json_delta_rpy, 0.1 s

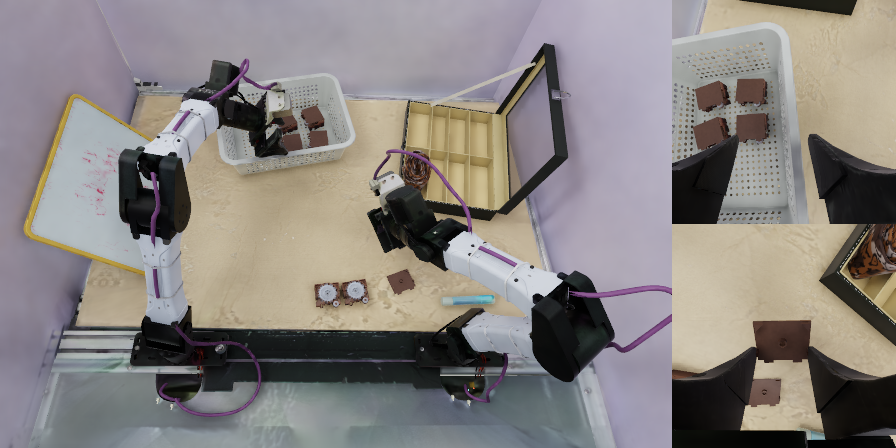R 261 -164 97, 65 17 -74, 44 -88 18, 56. L 480 101 152, 19 -82 -53, -98 -14 -13, 76. Camera -186 12 975, 46 -4 -89, 0 -100 4

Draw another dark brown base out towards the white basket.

{"right": {"position": {"x": 8.5, "y": -0.6, "z": 8.6}, "rotation": {"roll": -2.8, "pitch": -4.7, "yaw": 4.0}, "grip": 0.16}, "left": {"position": {"x": -26.9, "y": -8.3, "z": -4.7}, "rotation": {"roll": 1.9, "pitch": 0.6, "yaw": 0.0}, "grip": 0.86}}
